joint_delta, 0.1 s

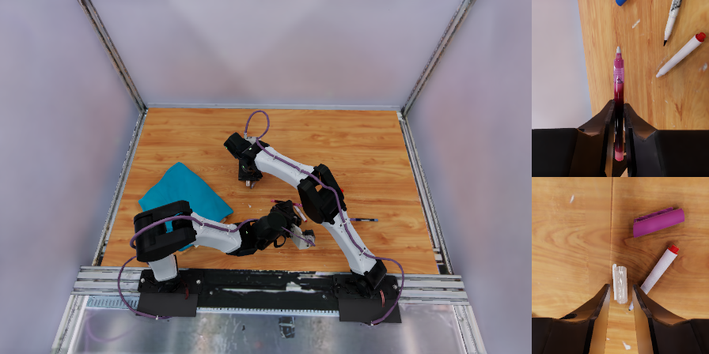R joints 47 140 119 -48 13 44, 374 80 20, 40 11 -91, 4 -99 -10, 22. L joints -71 100 40 35 -26 65, 233 -67 91, 67 -64 -39, -44 8 -89, 9. Camera -178 -12 970, 51 3 -86, 3 -100 -1

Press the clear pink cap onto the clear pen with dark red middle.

R500500500500499498499 L500500500500500500491
